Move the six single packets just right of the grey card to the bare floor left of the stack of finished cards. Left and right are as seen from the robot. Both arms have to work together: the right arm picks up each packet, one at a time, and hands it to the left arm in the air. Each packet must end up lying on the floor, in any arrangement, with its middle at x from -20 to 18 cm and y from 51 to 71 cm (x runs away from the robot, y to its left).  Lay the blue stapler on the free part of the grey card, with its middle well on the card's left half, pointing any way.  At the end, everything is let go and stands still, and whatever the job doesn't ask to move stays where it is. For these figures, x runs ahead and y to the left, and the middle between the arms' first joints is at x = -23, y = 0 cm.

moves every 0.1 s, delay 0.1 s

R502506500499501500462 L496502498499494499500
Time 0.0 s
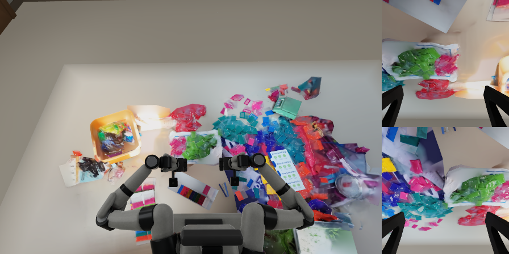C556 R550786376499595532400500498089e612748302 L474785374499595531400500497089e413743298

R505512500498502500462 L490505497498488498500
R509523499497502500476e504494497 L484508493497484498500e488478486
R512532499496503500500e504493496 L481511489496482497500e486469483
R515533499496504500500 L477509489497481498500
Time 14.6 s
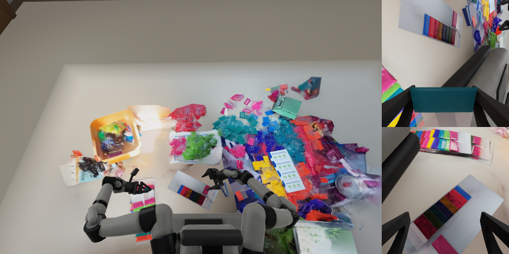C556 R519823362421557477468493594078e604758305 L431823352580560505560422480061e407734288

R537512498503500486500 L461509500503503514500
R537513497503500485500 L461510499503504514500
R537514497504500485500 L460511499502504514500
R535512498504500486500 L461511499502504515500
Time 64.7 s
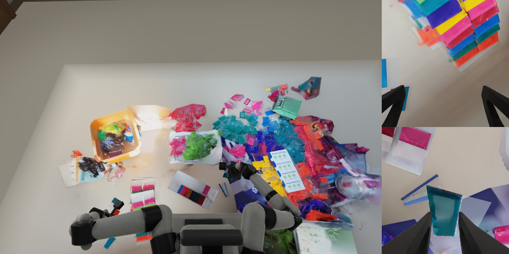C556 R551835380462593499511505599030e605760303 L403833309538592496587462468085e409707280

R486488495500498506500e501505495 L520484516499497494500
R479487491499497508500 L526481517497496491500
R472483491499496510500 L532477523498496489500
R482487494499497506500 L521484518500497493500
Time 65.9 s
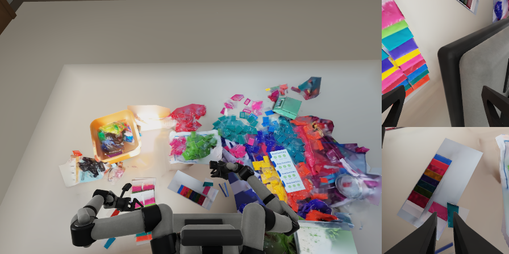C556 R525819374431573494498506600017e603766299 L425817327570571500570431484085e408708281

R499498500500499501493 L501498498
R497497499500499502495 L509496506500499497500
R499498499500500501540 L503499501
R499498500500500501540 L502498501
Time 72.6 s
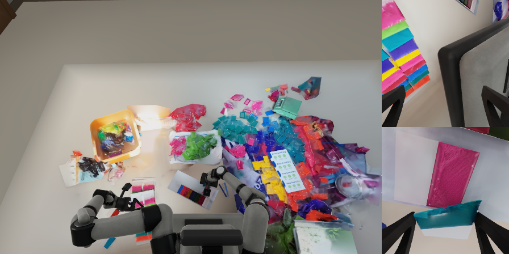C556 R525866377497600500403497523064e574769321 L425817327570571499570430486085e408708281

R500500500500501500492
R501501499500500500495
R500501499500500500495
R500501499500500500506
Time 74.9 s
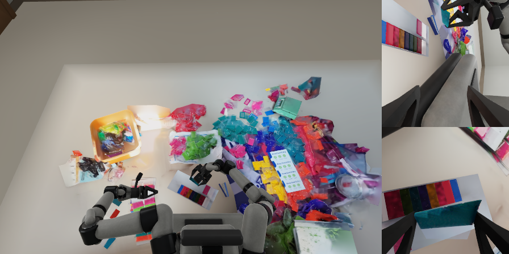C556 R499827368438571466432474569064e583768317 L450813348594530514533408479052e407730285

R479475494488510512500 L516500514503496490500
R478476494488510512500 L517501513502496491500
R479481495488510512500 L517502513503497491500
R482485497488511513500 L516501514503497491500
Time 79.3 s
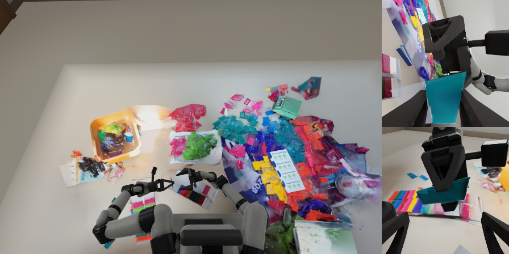C556 R480813363404516479478494597080e579782302 L468813359597509521515405473032e410745287

R532507510495513495495 L464504487501502512500
R532509508495513495492 L465503486501503512500
R532507510495513496500 L465504485500503512500
R531507511495513496500 L465505484500503512500
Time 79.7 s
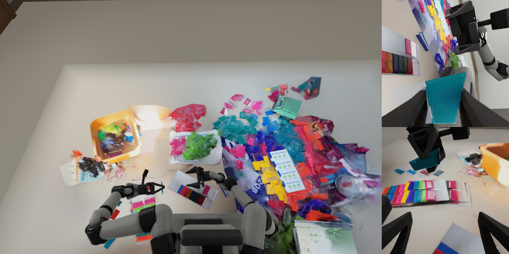C556 R492815368402522496496501600070e588780297 L455815353595525518529409472032e407736285

R530508510495513495500 L466506484501503511500
R531508510495513495500 L466506483501503511500
R531508511495513496500 L465507482500503512500
R531508511495513496500 L464509480499503512500
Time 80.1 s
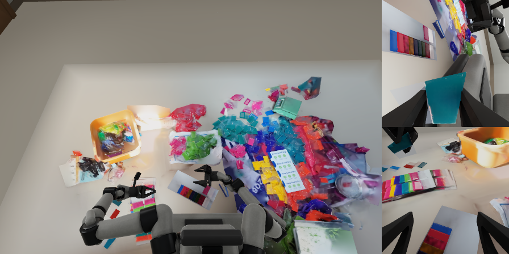C556 R503817373405528512515506599070e594778293 L442817347591539515542414470032e406728284

R530508510495513496500 L465508482500502512500
R530508510496513496500 L465508482500502512500
R530509510495513495500 L462509481499502512500
R529510510495513495500 L461510482500502513500
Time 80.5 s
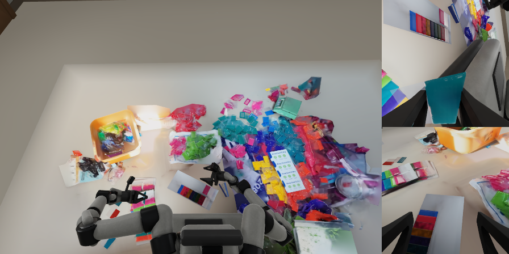C556 R516821379412536530536511593070e599775289 L429820339584553511553422467032e406721283

R529508511496513496500 L460511480500502513500
R529509511495513496500 L461511480499502513500
R529510510495512496500 L460511480499502513500
R529509511496512496500e502501493 L460510481500502513500
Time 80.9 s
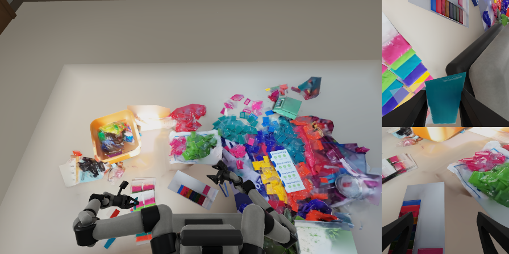C556 R526824384419542541550513585070e602774287 L418823333577563508562429466032e406718282

R529509511496513496500e501502493 L460511480500502513500
R527510510495513497500 L461511480500502513500
R526510510495513497500 L461511480500502513500
R529510512495513496500 L461511480500502513500
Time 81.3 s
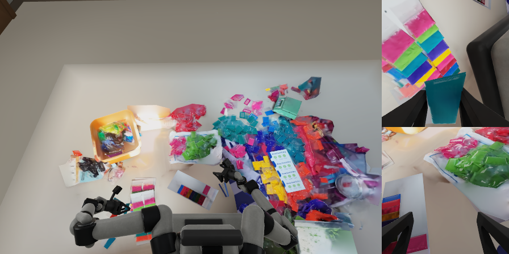C556 R538827389431549552566515574070e602774286 L406827325566574506571440463032e406716282

R529510512495513496500 L461511479499502513500
R528511512496513496500 L462511479499502513500
R529511513496514496500 L462511479500502513500
R526511512495514497500 L462511479500502513500
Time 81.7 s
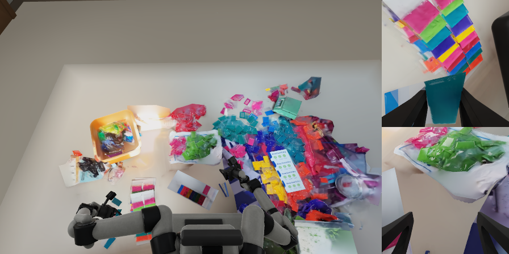C556 R550831394445557561579513560070e601775286 L393832318554584504578452461032e406716282

R527512512495513496500 L462512479499502513500
R527512513496513496500 L462512479499502513500
R527510515497513497500 L463512479500502513500
R526511514496514497500 L465514479500502512500
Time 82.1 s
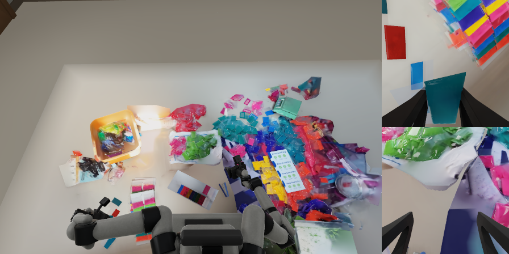C556 R561837399460564566589511543070e599777288 L380836310539592502584465459032e406718281

R525513513496514497500 L465515479499502512500
R523514513496513497500 L467517480500503512500
R524515513496513496500 L467517482501503512500
R522515512496513496500 L469518483500502511500
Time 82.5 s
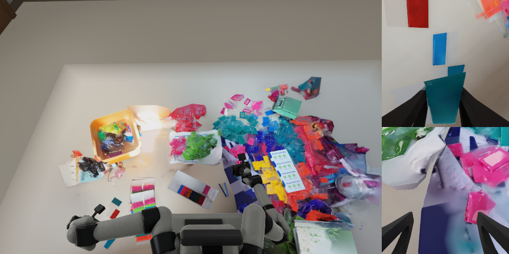C556 R571844403477570567597508525070e594779292 L368843302525597501587478456032e406723281

R518514511497511497500 L473517484500502510500
R513510508498508498500 L481513489500502508500
R510510506498507498500 L485512491500501507500
R509509505498507497500 L485511495500501507500
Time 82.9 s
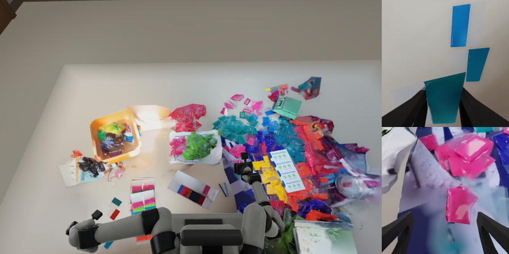C556 R578849407489574567599505511070e588781297 L361850298514599501588488453032e406730280

R506509504498507498500e483508506 L486510494500501507500
R505507504499506499500e484508504 L488508493499501506500
R502506502499504500500 L489505493499500505500
R500508500499503499500 L490504496500500505500
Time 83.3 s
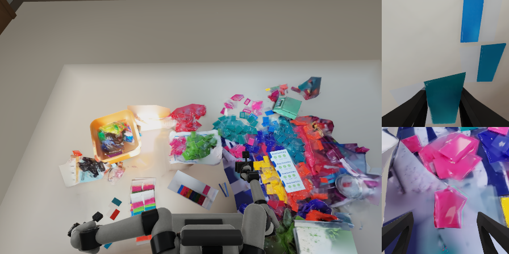C556 R580851409495574567600503504070e585783299 L359853296509600500588492452032e406732279

R501508500499504498500 L490505497500500505500
R501507500498504499500 L491507496499500505500
R500506501499504499500 L492507496499501505500
R502503503500503498500e485507502 L493505496500501505500
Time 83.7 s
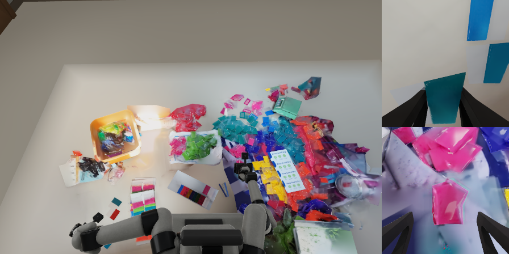C556 R580855408500576565600501499070e582784300 L358856296504600500587497451032e406734279

R501502502e487507500 L493501497500500503500
R497502500 L494499497
R494503498 L495499497
R495502498 L494499497
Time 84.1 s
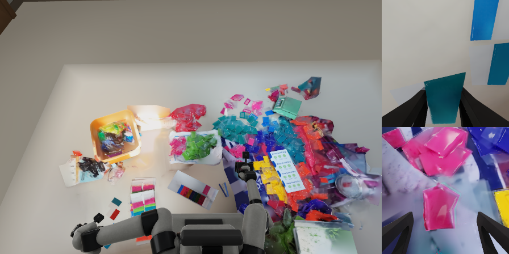C556 R582854409504576565600498496070e579785300 L357856296502600501587499451032e406735278

R496501499 L494499497
R497501500 L495499498
L497499499
hold
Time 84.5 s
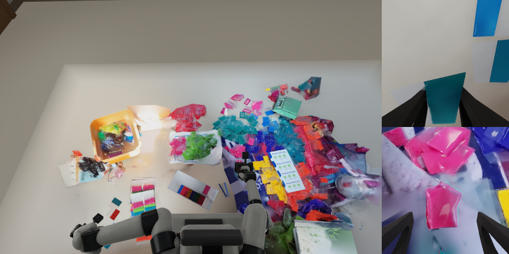C556 R581854409503576565600499497070e579785301 L356856296501600501587499451032e406735278

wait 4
R499506504
R499513508
R499516509
R499511512501499500500
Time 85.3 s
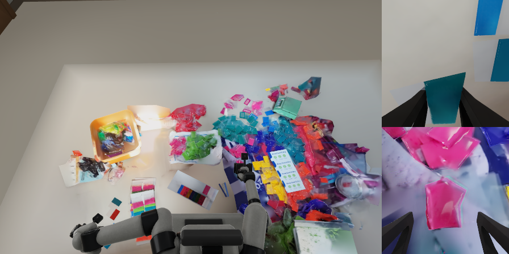C556 R581861409502578563600500497070e577784303 L356856295501600500587499451032e406736278

R499505511 L500508500
R500502507 L500515501
R502501504 L504518499
R502502502 L506517497
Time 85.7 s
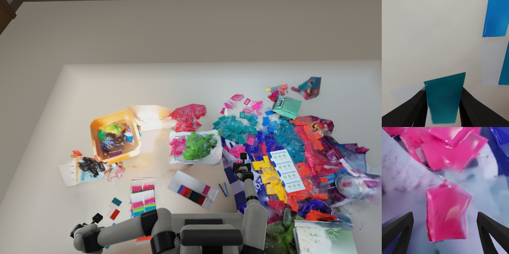C556 R580864411501577564600501498070e575783307 L355860296500600501587500451032e406739278

R502500503 L503510497
R501499504 L501507499
R502499504e494501501 L501507500
R503500503e494502501 L502509500
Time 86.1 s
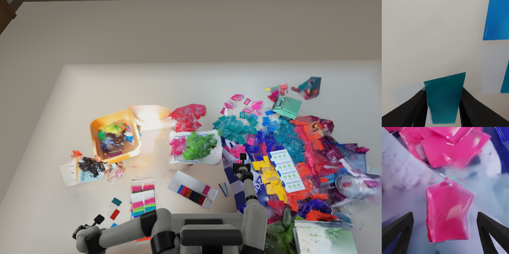C556 R580864411501577564600500498070e574783308 L355863296500600501587500451032e407744277

R502502501 L503510499
L503507498
R502501501 L502504499
R503501502 L501503499
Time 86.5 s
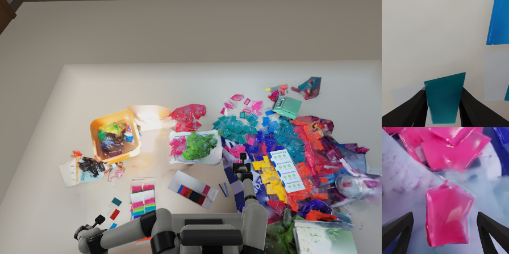C556 R580865411501577564600500498070e572783308 L355865296501600501587500451032e408746276

R502501501500500500495 L501502500500499500518
R503500501500500500495 L502501499499499500518
R503499501500500499492 L502501500500500500512
R503500500500500499492 L503501502
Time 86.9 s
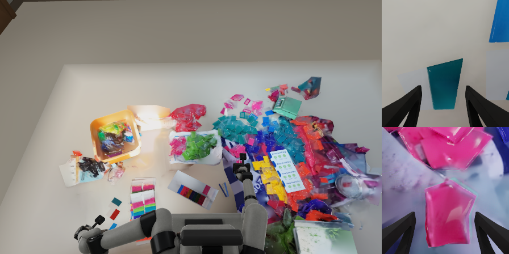C556 R580866412500577564600501499063e572783308 L355866295500600500588500452049e408747276

R503500500500500499492 L504501502
R503499501500500499492 L503501502
R502499501500500500492 L502500502
R502499500501500500492 L502500502
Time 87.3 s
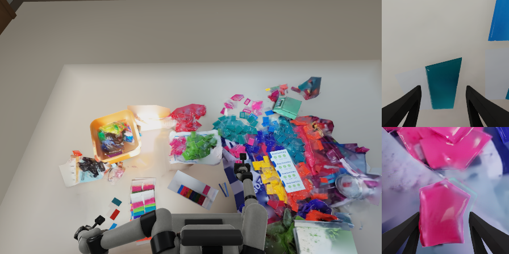C556 R580866412501577564600500499052e572783309 L355866295500600500588500452049e408747276

R501500500501500500492 L502500501
R501499501500501500492 L502501502
R501498501500501500506 L501500502
R501500500
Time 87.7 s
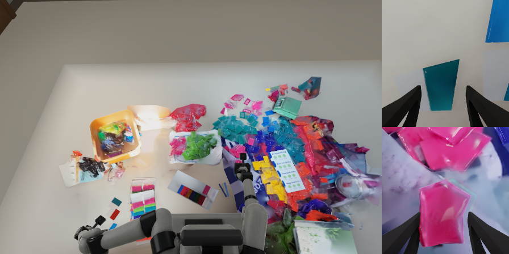C556 R580865412501577564600500498050e572783309 L356866295501600500587499451049e408747276

hold
hold
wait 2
R499492498 L500488501
R499483496 L501476501
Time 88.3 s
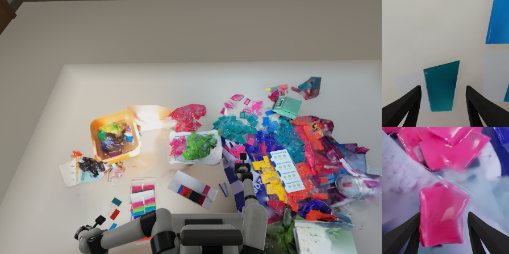C556 R579863412500576565600501498050e574784306 L358864294502600500588498452049e407741277

R495470494501498503500 L507460506502502499500
R493466487499496506500 L513449517507504498500
R488475485498495507500 L517456521508505497540
R485483487498496507500 L518468519507504498540
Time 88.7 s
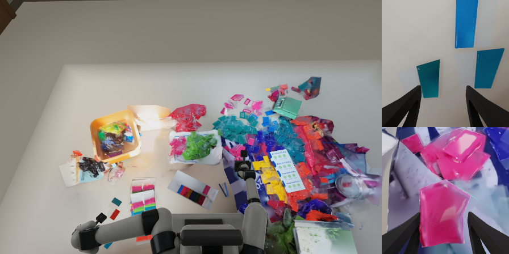C556 R575850410492576565600508503050e577786300 L363849299505600506585499448063e406728279

R482486488499496508500 L523477517507504497526
R488491491499497506500 L518486511505503497507
R488491493499497505500 L515485510505502497500
R483488492499496507500 L520481514506503497500
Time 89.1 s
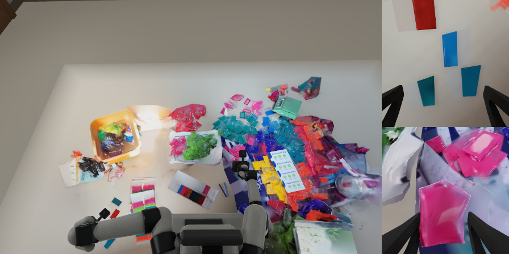C556 R570846407483576563598517506050e579787296 L372843304510598514583499445088e407718281

R477485491499495509500 L526478518507504496500
R486491493499497505500e496504494 L515484513505503498500
R486492493499497505500e496504494 L514484511505503499500
R481490491499497507500 L521482512506503497500
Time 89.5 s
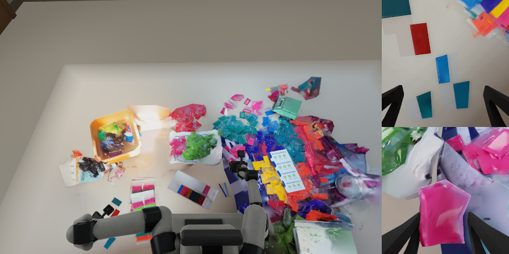C556 R564841404474575561596525510050e579788294 L380836310515596522581501441088e408711281

R474485491500495509500 L527479516507504496500
R482489494500497507500 L514485512505503498500
R484491494499497506500 L515485511505503498500
R480488492499496507500 L522483512505504497500
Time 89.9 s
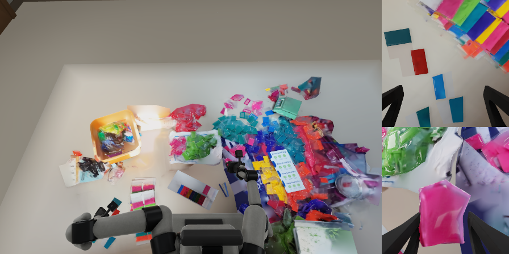C556 R557837401465573559593534514050e578789292 L389830315521593530579502439088e410705281

R474484492500495509500 L528479515507505496500
R483489494500497507500 L516485512505504498500
R480488492499497508500 L514488508505504498500
R473483489499495510500 L520488510507505496500
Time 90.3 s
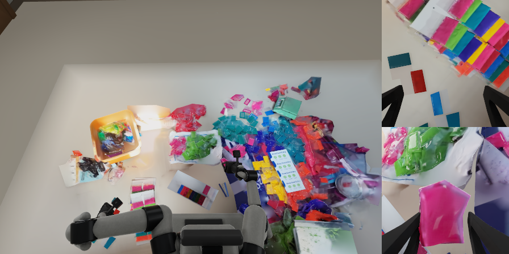C556 R550832398455569557589543517050e577790291 L397823320526589536576504435088e411701280

R474483492500495509500 L519490509507505496500
R475484491499495509500 L518491510507505497500
R471483489499495511500 L521492511508506496500
R474484491500496509500 L520494510507505496500
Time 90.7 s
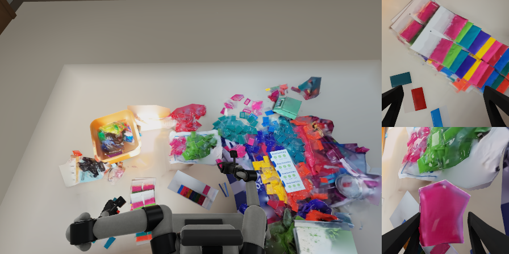C556 R538824394442562553580555523050e575791290 L406818326535582545571508430088e411701279

R478487492499495510500 L522496512508505496500
R477488491499494512500 L530497514509506494500
R475487491499493514500 L536498518511507492500
R475490490499493514500 L534500518511507493500
